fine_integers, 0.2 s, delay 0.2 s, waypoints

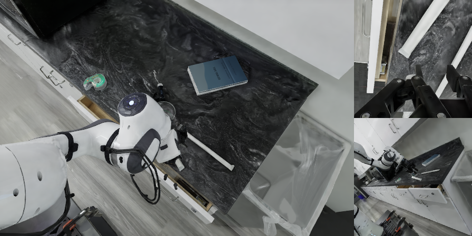R 594 -53 90, 23 -24 -94, 94 29 15, 39. Camera 397 -214 843, 33 31 -89, 69 -73 0
59372,-5287,9043,16955,22380,-790,3943

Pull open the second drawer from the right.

55605,8468,6134,18622,21829,861,3989
